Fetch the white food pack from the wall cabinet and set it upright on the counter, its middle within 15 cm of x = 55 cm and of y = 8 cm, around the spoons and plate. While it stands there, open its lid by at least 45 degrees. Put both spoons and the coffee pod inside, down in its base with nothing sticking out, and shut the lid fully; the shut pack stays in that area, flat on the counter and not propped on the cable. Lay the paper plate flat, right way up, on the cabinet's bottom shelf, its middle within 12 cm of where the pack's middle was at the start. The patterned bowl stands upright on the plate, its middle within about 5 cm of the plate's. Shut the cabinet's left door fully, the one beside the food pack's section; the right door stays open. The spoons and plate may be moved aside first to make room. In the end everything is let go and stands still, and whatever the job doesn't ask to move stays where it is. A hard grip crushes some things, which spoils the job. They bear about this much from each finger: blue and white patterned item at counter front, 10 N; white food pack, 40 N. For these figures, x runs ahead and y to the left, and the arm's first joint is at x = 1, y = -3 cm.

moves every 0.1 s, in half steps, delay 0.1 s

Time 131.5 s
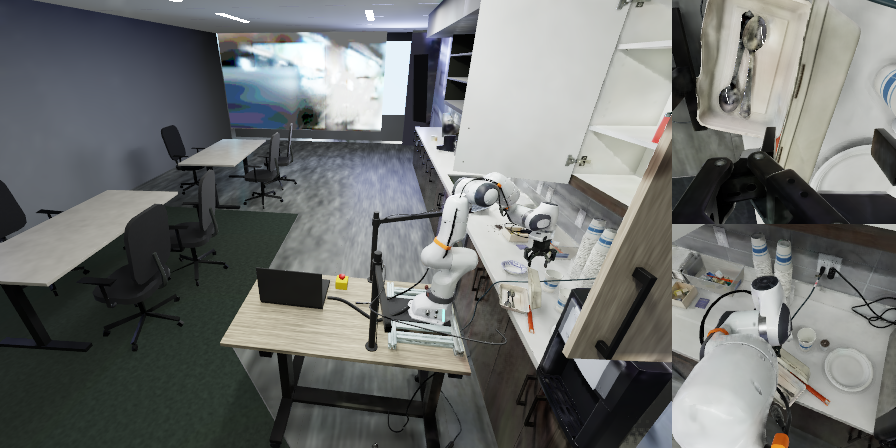C526 R765736591505599490597493476072e654623580

R566512443500514504500
R574516433501512507500
R577522432501510507500
R576528436501506507500
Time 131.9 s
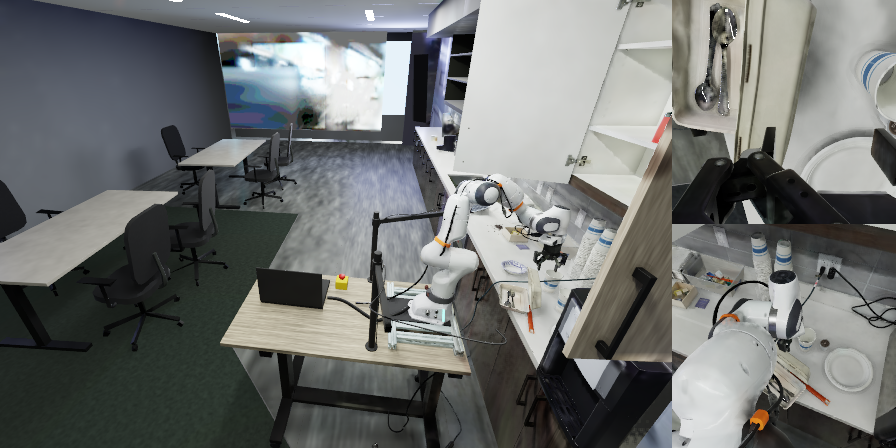C526 R775737583504600493595494471072e661628586

R574536439500502506500
R573544443500498506500
R572548445500498506500
R570552444499494508500
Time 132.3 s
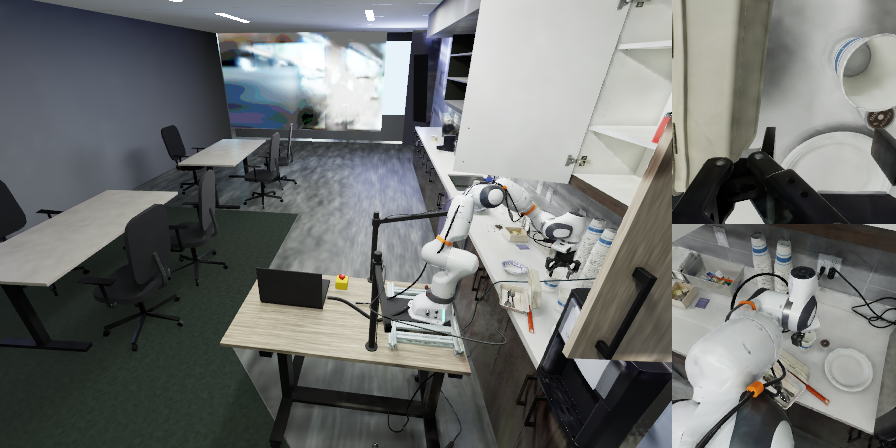C526 R785742574503600494596495471072e671635590

R570556444499492508500
R570558444499490508500
R552544461500492506500
R552544461501492507500
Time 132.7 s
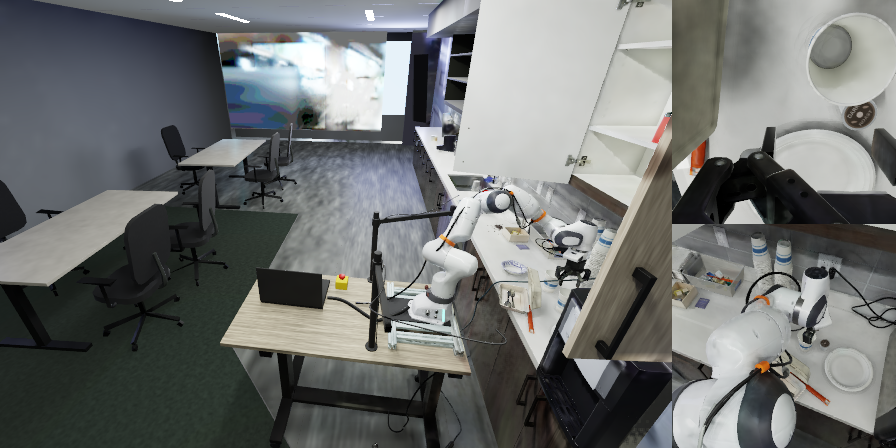C526 R794750566502600493597496476072e681643591

R555546460501490507500
R558548457502490505500
R548542461502492505500
R543540463502494505500
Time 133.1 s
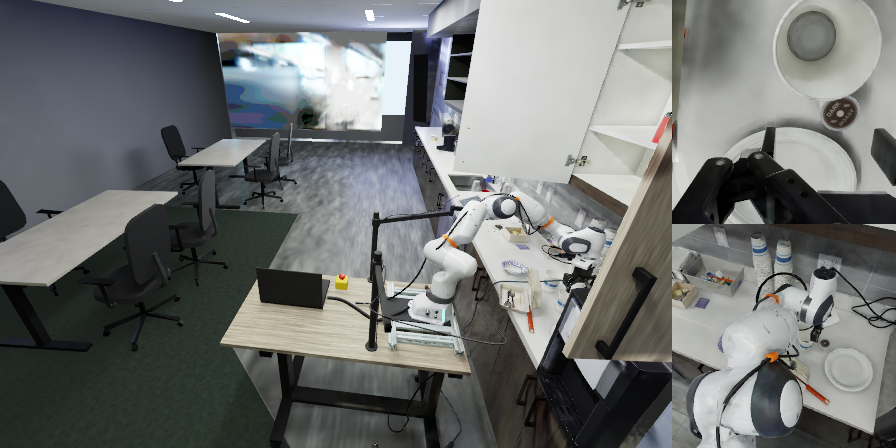C526 R802756560502600493598497482072e689650589

R538534470502494505500
R534528475504494506500
R531524478504496506500
R525520480504498506500
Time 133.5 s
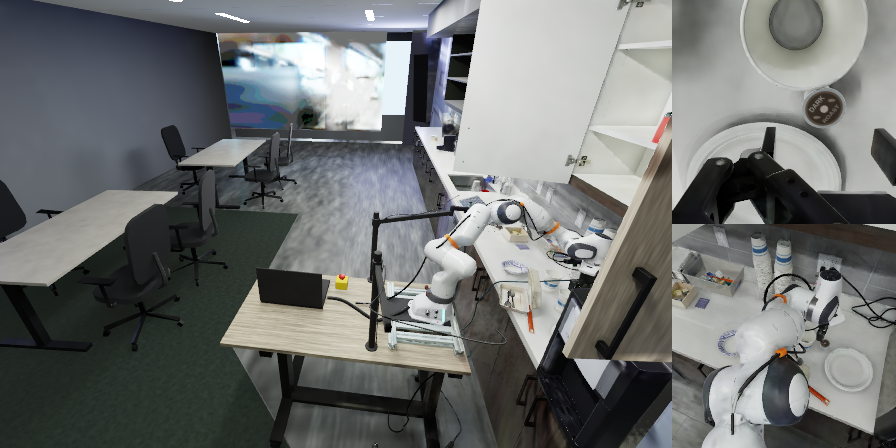C526 R806760556501600493599498486072e694655587

R522518483
R517516485502500505500
R516514487
R513514488503500503500
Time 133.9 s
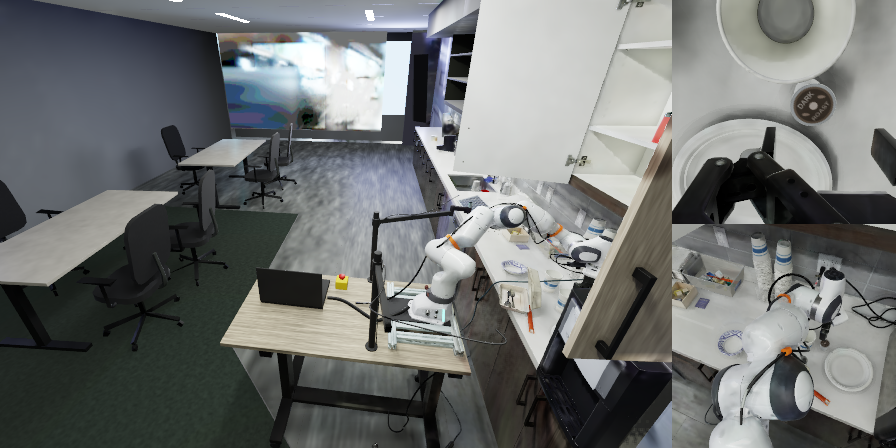C526 R809762554501600493599498487072e697659585

R513514488505498504500
R509512489
R504508491505502504500
R500504494503502503500
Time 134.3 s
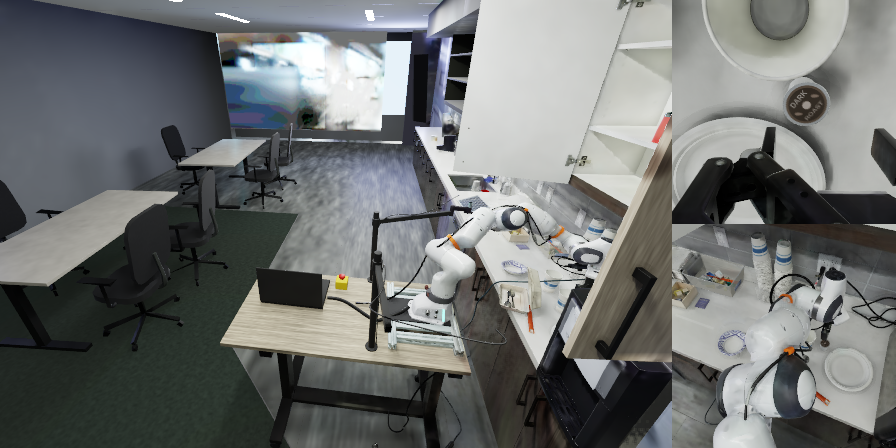C526 R811764553501600493599498489072e699661585

R499502497503502503500
R499502497503502503500
R499502497503504503500
R498502495503504503500
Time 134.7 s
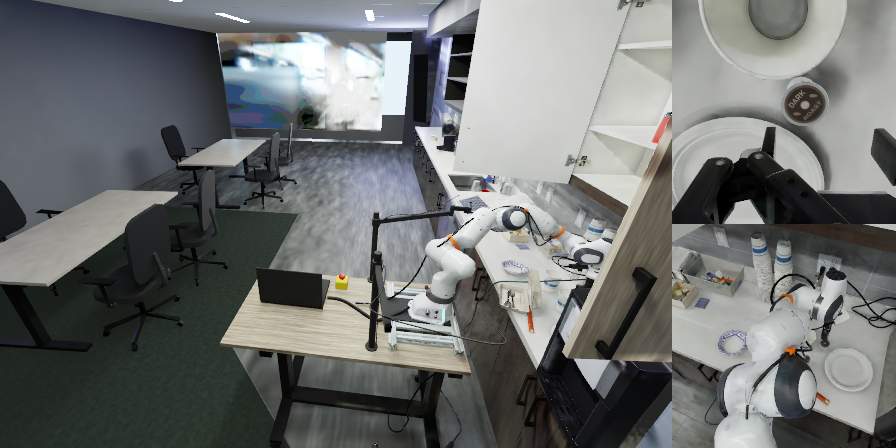C526 R811764553501600494599499489072e699661584

R498502495
R500500496
hold
hold
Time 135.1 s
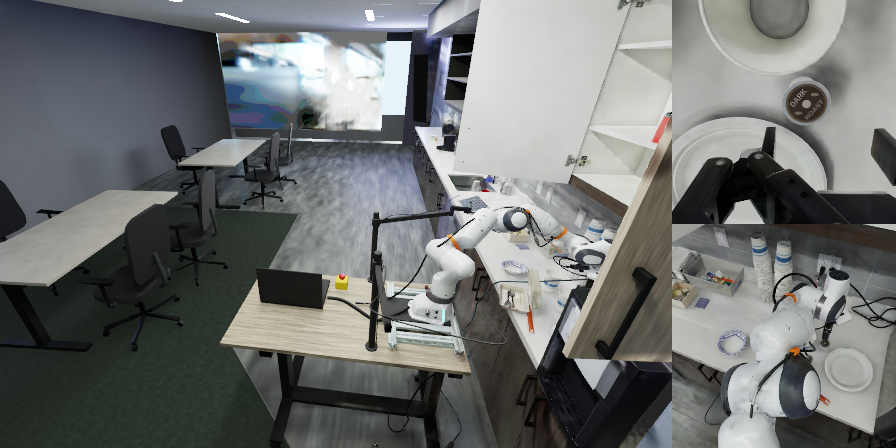C526 R811764553500600495599500488072e700661583

hold
hold
hold
hold
